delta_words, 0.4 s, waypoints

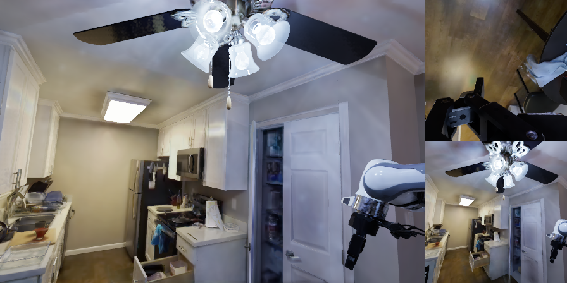R 441 293 684, -31 95 6, -61 -15 -78, 87. Camera 878, 0 -12 99, 100 -4 0

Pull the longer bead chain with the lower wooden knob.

R left 99 up 142 near 20 tipaway 15 cw 2 tipleft 16
